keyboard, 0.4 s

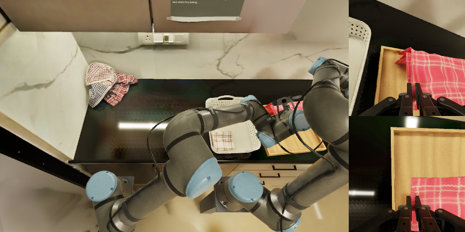R 765 845 527, -8 99 -9, -99 -9 -11, 9. L 541 839 492, 27 79 55, 92 -38 9, 9. Camera 996, 1 86 50, 100 -1 0

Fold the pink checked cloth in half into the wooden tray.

R> d2 f10 s21 k1 x9 L> d3 f10 s20 k1 j3 x9
